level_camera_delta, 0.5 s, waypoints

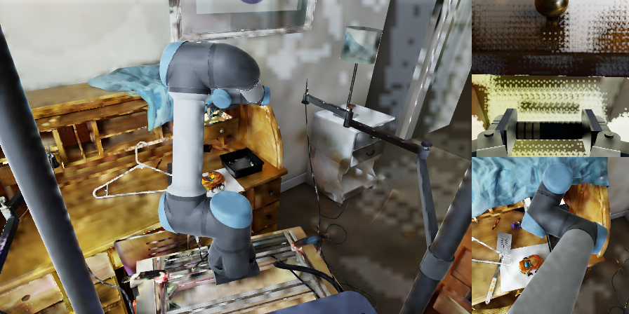R -99 561 1333, -28 86 42, -83 0 -56, 46. Camera 816, 0 51 86, 100 0 0

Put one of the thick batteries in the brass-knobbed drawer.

R490535514500500500460
